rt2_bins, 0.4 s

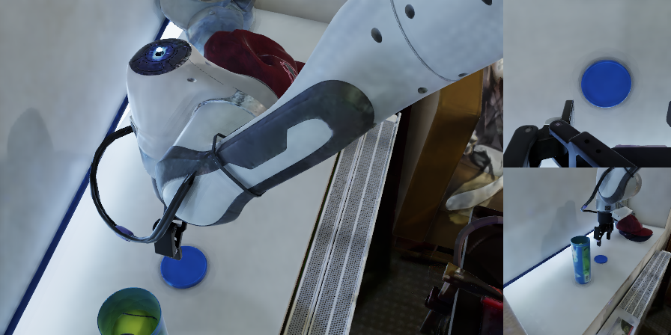R 619 28 119, 0 0 -100, -8 100 0, 88. Camera 349 439 848, 24 -60 -77, -93 -37 0

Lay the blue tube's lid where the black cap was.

1 128 128 128 128 128 128 1
